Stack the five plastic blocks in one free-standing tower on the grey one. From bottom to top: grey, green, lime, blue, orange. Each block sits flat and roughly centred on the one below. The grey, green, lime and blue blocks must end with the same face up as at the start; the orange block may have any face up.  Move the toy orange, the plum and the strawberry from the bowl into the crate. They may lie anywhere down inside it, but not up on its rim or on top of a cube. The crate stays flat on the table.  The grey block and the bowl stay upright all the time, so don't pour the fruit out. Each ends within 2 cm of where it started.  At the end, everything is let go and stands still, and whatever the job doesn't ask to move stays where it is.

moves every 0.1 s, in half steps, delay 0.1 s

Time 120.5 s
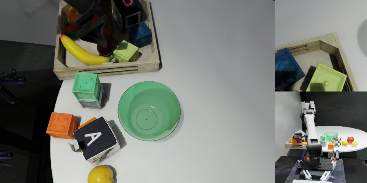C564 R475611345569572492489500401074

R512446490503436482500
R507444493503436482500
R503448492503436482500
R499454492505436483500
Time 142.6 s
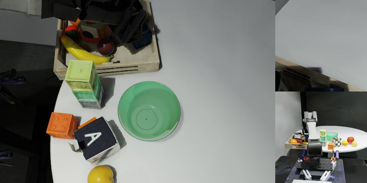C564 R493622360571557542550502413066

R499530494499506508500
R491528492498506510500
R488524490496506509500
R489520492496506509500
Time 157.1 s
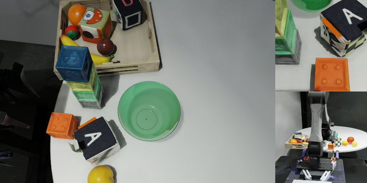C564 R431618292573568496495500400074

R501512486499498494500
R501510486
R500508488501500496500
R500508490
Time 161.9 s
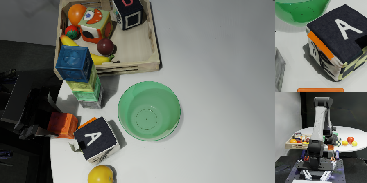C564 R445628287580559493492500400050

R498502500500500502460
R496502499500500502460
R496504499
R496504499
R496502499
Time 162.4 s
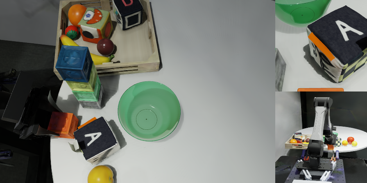C564 R445628287580559493492500400050

hold
hold
hold
hold
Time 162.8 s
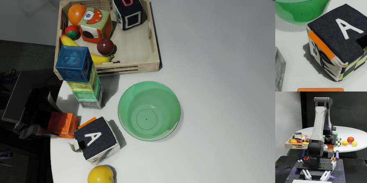C564 R445628287580560493492500400050

R498476500
R496452499
R490420500500500502490
R490390500500500502490
R492370501
R492366501500500502490
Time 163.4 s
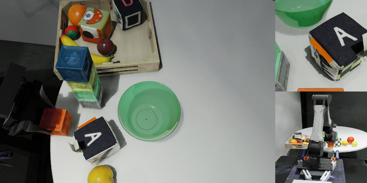C564 R443618287579561493492500400050

R488374498501500506490
R485382495502500511490
R491392494502500513490
R496398497501498514490
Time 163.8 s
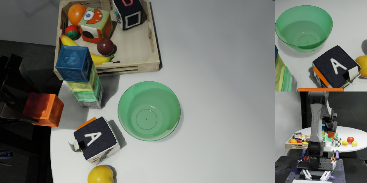C564 R445597287580560493492500400050

R506396503502500513490
R512394510502500513490
R524394535501502506490
R536402556500504502490
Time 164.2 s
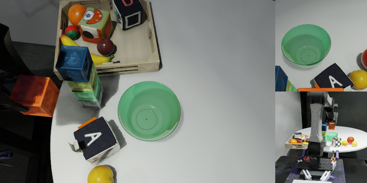C564 R450577287579561493491499400050

R535446576502502502490
R527486574503500507490
R518508556503502507490
R517508540501504504490
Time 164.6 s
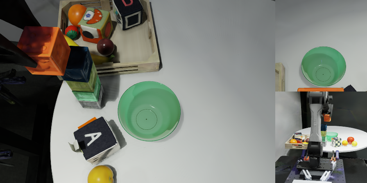C564 R458565300581558495494500400050

R516496525
R515496519
R513500517
R511510518
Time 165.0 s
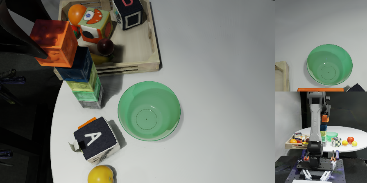C564 R460566304580560494493499400050

R511514516
R512512514503500496490
R512510512
R514512515
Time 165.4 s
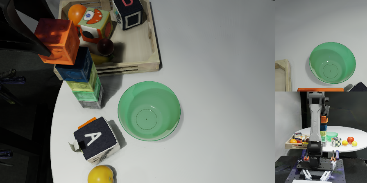C564 R460568306580560494493499400050

R514518515
R510518514
R507516507
R506510503
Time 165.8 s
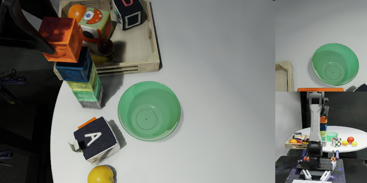C564 R461569308580560494493499400050

R508508501
R508508503
R506508503
R506508503
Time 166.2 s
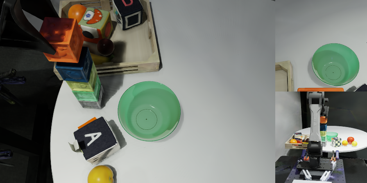C564 R461569308580559494493500400050

R504504503
R504502503
hold
hold
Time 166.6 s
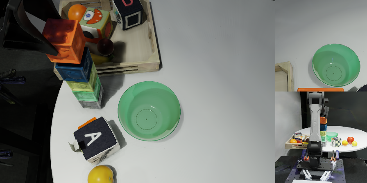C564 R462570308581559494493500400050

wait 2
R500504500
R502510500498500498490
R500514500
R498518500500500502490
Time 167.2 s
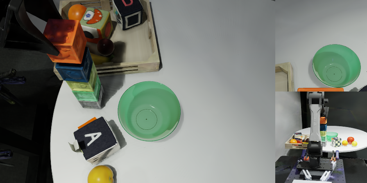C564 R462571308581558494493500400050

R498512500
R500504500
hold
hold
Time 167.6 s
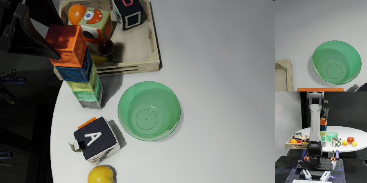C564 R461574308580559494493500400050

R502496500
R502494500
R502496500
R500496500
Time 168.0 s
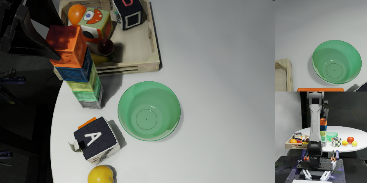C564 R461574308580559494493500400050

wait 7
R500496500500498500524
R500496500500498500524
R500496500500498500523
R500496500500498500505
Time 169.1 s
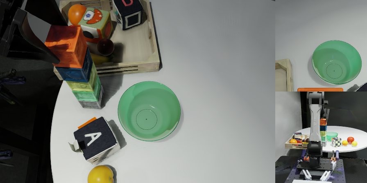C564 R461574308580559494493500400072

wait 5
R480470500
R460442499500500502500
R437414499498502500500
R423394500
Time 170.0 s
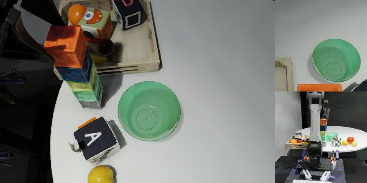C564 R459572308580560494493500400074

R434416504
R451456503
R466496498499504506500
R470520496498504512500
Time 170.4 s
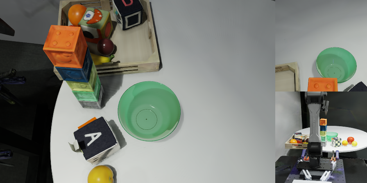C564 R451556310583555496495501400074

R468524496498504512500
R470520498498504510500
R472516497499504508500
R479512494499504506500
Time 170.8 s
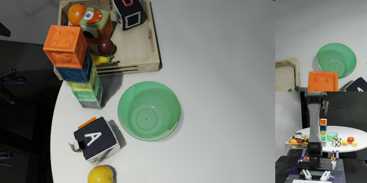C564 R449557310582557496495500400074

R483512493499506506500
R483514493499506506500
R485514493499506506500
R487514495499504506500
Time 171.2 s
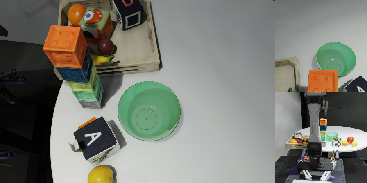C564 R448558310582557496495500400074

R490508498
R494502499
hold
hold
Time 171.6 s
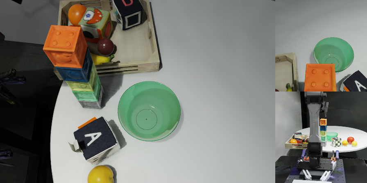C564 R446559310580559494493499400074

hold
hold
hold
hold
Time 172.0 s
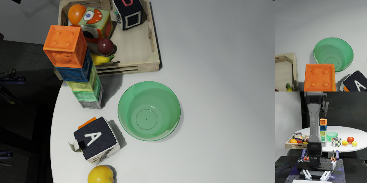C564 R446559309580559494493499400074

hold
hold
hold
hold
